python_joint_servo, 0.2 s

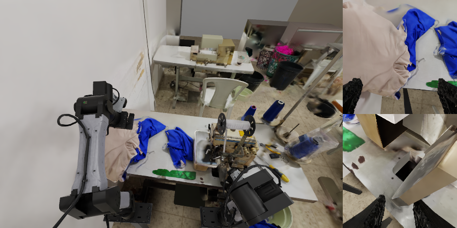R joints -66 75 20 -52 -49 -111, 152 -249 38, 61 47 -64, 60 -80 -3, 36. L joints 12 76 100 -84 5 11, 276 265 324, 49 2 -87, -1 -100 -3, 94. Camera -127 30 817, 69 2 -72, 5 -100 2
right.servo_j([-1.159, 1.308, 0.354, -0.912, -0.847, -1.932])
right.gripper.move(0.036)
left.servo_j([0.202, 1.333, 1.742, -1.463, 0.087, 0.194])
left.gripper.move(0.094)

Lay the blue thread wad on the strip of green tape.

right.servo_j([-1.329, 1.425, 0.438, -1.034, -0.788, -2.018])
right.gripper.move(0.030)
